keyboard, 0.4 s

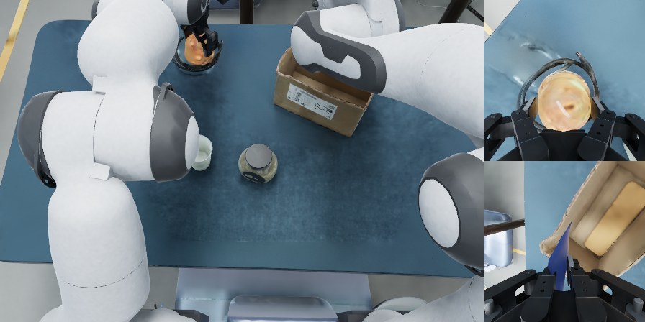R 164 806 628, -9 95 31, 7 32 -95, 8. L -120 898 676, 0 100 0, 70 0 -72, 64. Camera 1041, -1 93 37, 100 1 0

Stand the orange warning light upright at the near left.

R> d1 r9 s1 x1 L> x40
